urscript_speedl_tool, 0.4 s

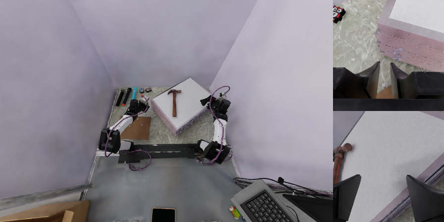R 357 725 520, -18 33 93, 85 52 -2, 87. L -156 824 537, 52 41 75, 82 1 -57, 20. Camera 977, 2 86 51, 100 -3 0

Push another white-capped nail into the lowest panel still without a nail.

speedl(in_tool([0.000, 0.000, 0.000, 0.00, 0.00, 0.00]), a=5) # right
rq_move(0) # right
speedl(in_tool([-0.066, -0.066, -0.063, 0.94, -0.39, -0.66]), a=5) # left
rq_move(199) # left
